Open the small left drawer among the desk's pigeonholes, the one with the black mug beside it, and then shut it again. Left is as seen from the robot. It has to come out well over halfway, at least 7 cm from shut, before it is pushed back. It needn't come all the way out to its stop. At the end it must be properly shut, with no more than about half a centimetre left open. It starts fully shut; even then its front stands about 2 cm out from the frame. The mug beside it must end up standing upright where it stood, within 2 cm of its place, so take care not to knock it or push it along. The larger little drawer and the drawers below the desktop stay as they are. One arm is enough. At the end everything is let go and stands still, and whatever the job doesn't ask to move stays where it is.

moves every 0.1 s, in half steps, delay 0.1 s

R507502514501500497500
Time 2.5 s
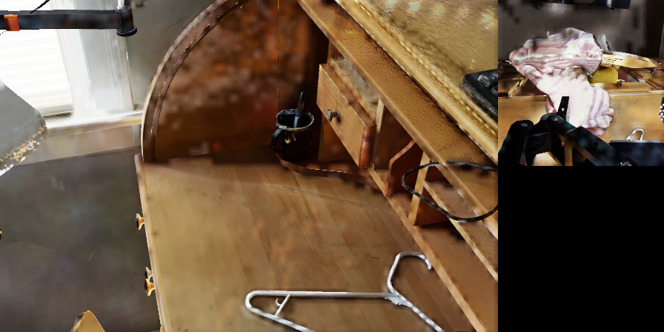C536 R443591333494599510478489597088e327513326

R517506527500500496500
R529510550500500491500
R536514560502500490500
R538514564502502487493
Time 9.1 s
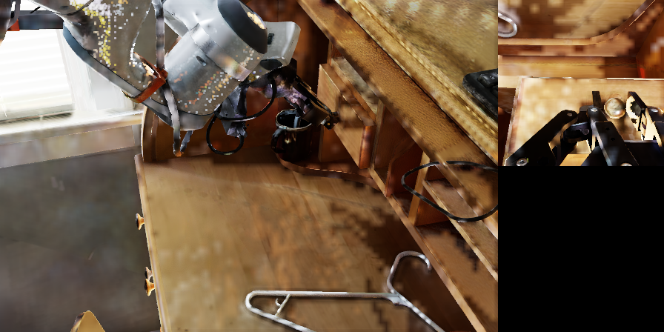C536 R532631460568571518475500597028e429535365

R500500500500500500476
R502500499500500500478
R494500497500500500478
R484500495500500500478
R463500490
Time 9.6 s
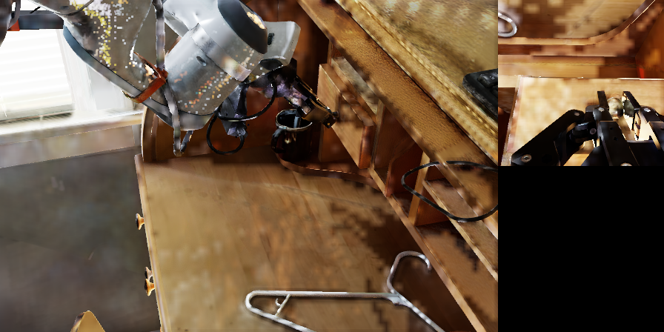C536 R531631460568571518475500597022e428535365

R448500487
R442500483
R447500485
R458500488
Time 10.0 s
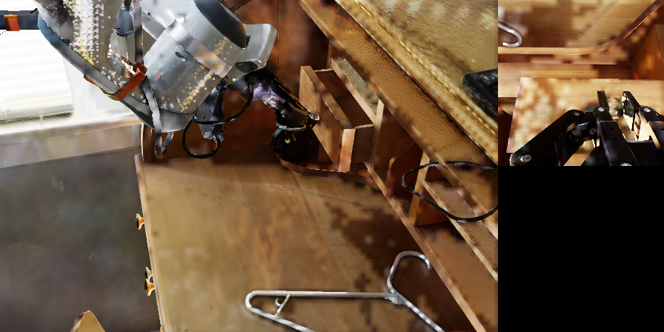C536 R522631458568571518475500597022e424529364

R466500491
R473500492
R476500492
R480500492
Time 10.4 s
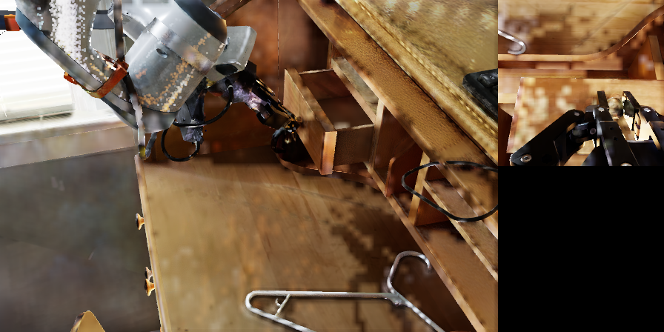C536 R515631456568571518475500597022e420526363

R481500494
R487500496
R487500496
R486500494
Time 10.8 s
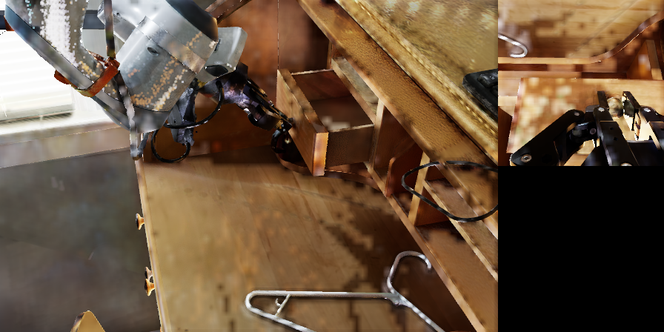C536 R513631456568571518475500597022e419524362

R484500495
R491500496
R496500497
hold
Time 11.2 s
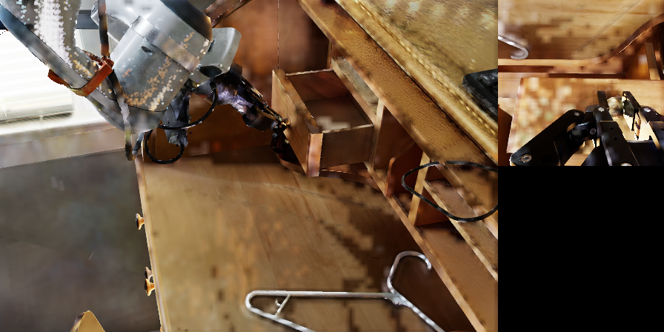C536 R511631455568571518475500597022e418523362

hold
R514500502
R528498506
R553498511
R565500516
R570500518
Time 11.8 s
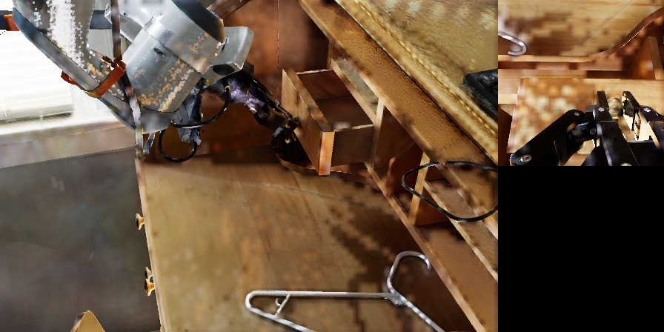C536 R518631457569571518475500597022e422527363

R569500516
R554500512
R541500510
R525500505
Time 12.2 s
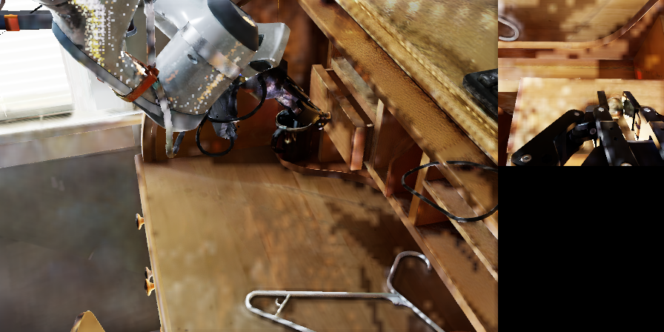C536 R529631460569571518475500597022e427533365

R520500503
R513500502
R510500502
R507500501
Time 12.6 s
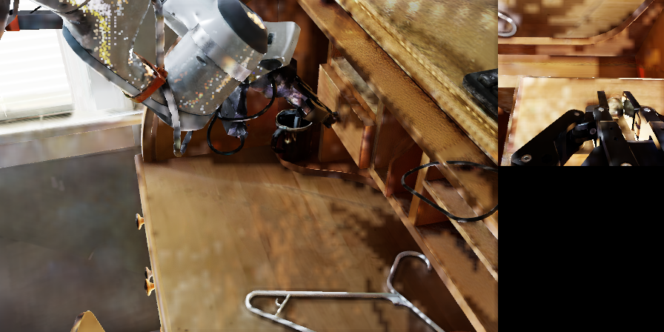C536 R532631460569571518475500597022e428535365

R505500502
R504500500500500500540
R504500500500500500540
R504500500500500500540
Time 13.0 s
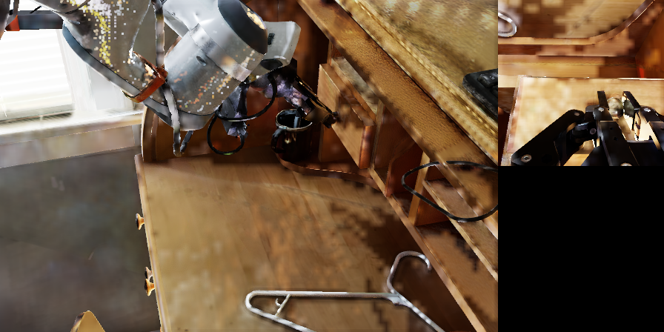C536 R532631460569571518475500597026e428535365

R498500501500500500540
R488490499500500500540
R482482496500500500540
R466466491500502500533
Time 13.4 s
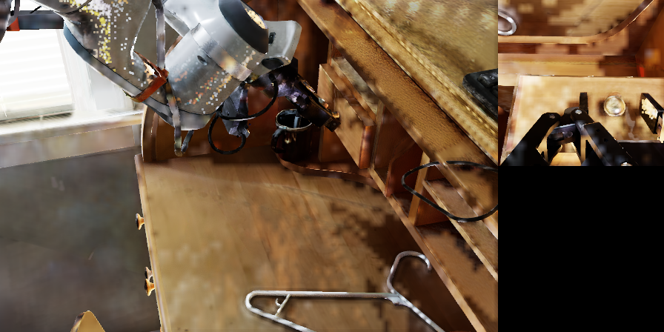C536 R532630461569570518475500597060e427534365

R454456486500502500524
R448450482498500501515
R450450481499500503507
R456458485
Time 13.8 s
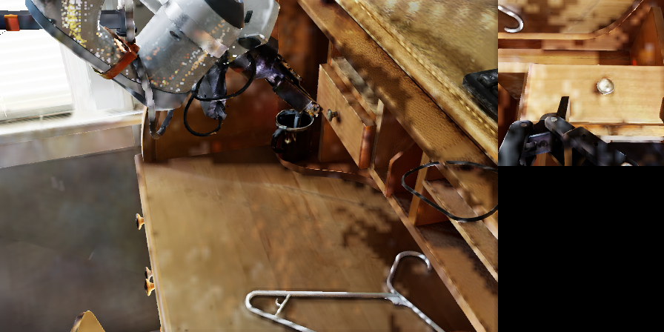C536 R523621459569570518475500597089e421526362

R460464487
R477482490
R492496493
R501504497
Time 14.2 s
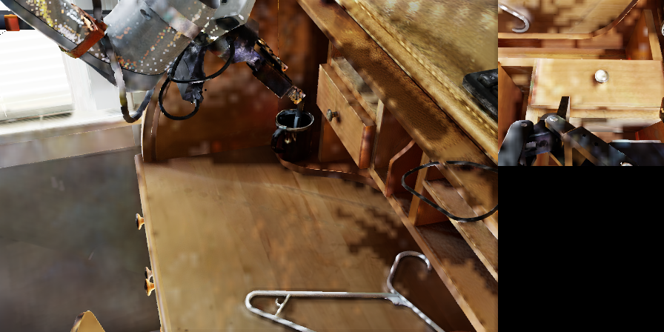C536 R517614457568571517475500597088e415520360

hold
hold
hold
hold
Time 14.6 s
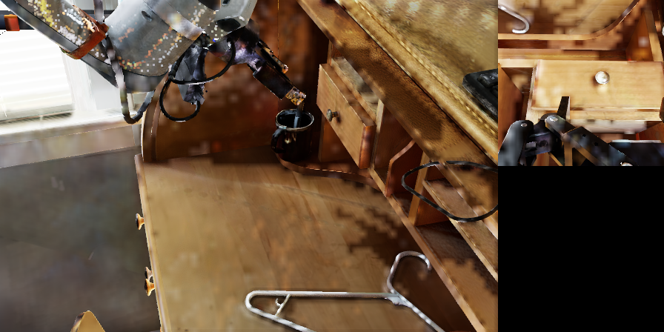C536 R517615457568571518475500597088e415520360

hold
hold
hold
hold
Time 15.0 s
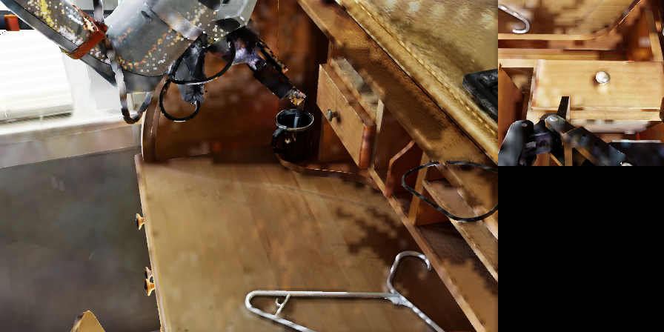C536 R517615457568571518475500597088e415520360

hold
hold
hold
hold
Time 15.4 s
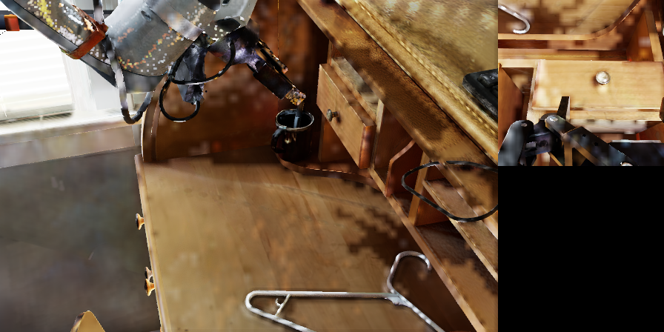C536 R517615457568571517475500597088e415520360

hold
hold
hold
hold
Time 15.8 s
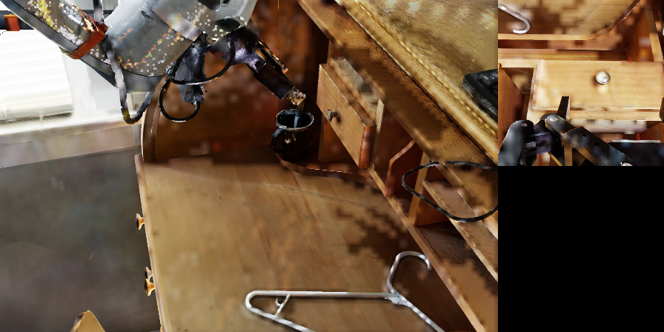C536 R517615457568571517475500597088e415520360

done
